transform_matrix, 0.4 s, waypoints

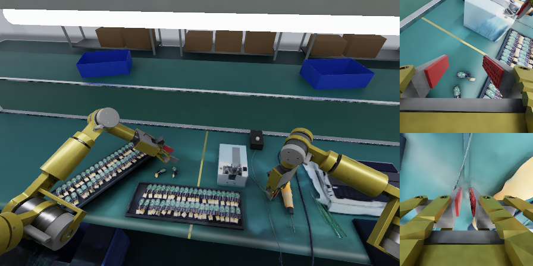R 475 -303 27, 0 1 -100, 48 -88 0, 15. L 625 125 119, 19 -63 -75, -92 -39 9, 63. Base. Camera 60 1 781, 73 0 -68, -1 -100 -1
right matrix: 0.875 0.484 0.005 0.475 0.484 -0.875 0.007 -0.303 0.008 -0.004 -1.000 0.027; gripper: 0.015
left matrix: 0.353 -0.916 0.194 0.625 -0.671 -0.391 -0.630 0.125 0.653 0.092 -0.752 0.119; gripper: 0.063
base: 0.000 0.000 0.000

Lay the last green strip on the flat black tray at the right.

right matrix: 0.874 0.485 0.003 0.473 0.485 -0.874 0.006 -0.301 0.006 -0.003 -1.000 0.022; gripper: 0.017
left matrix: 0.351 -0.916 0.192 0.625 -0.672 -0.389 -0.630 0.125 0.653 0.092 -0.752 0.119; gripper: 0.065
base: 0.000 0.000 0.001
